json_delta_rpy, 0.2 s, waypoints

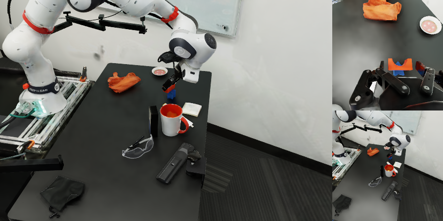R 527 184 64, -52 24 -82, 43 90 -1, 85. Camera 725 -924 819, -15 76 -63, 98 19 0

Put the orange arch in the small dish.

{"arm": {"position": {"x": -1.2, "y": -0.2, "z": 0.2}, "rotation": {"roll": 0.0, "pitch": 0.1, "yaw": 0.0}, "grip": 0.49}}
